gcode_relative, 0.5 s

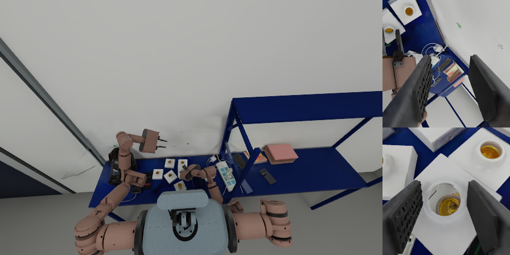R 480 26 69, 49 44 -75, 65 -76 -2, 41. L 549 144 366, 32 -62 -72, 79 -24 56, 36. Camera -101 -22 1219, 68 -4 -73, -6 -100 -1

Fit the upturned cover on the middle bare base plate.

T1 G91 G1 X0.8 Y-2.1 Z-3.6 A0.1 B0.0 C0.0 S0.0
T2 G91 G1 X0.0 Y0.0 Z0.0 A0.0 B0.0 C0.0 S36.3
